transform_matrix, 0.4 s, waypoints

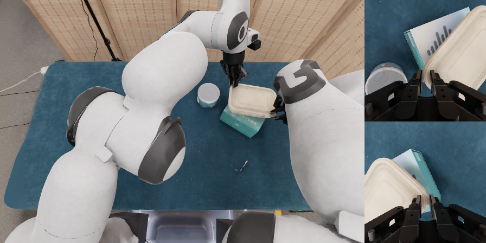R 460 -322 177, 21 18 -96, -79 -55 -28, 13. L 591 -169 174, -28 -21 -94, -74 -57 35, 13. Camera 142 6 844, 37 2 -93, 6 -100 0
right matrix: 0.579 -0.788 0.209 0.460 -0.815 -0.551 0.183 -0.322 -0.029 -0.276 -0.961 0.177; gripper: 0.013
left matrix: 0.610 -0.741 -0.281 0.591 -0.792 -0.574 -0.207 -0.169 -0.008 0.349 -0.937 0.174; gripper: 0.013

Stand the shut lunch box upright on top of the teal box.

right matrix: 0.583 -0.786 0.207 0.460 -0.812 -0.555 0.180 -0.323 -0.026 -0.273 -0.962 0.166; gripper: 0.000
left matrix: 0.611 -0.741 -0.278 0.592 -0.792 -0.574 -0.209 -0.170 -0.005 0.348 -0.938 0.164; gripper: 0.000
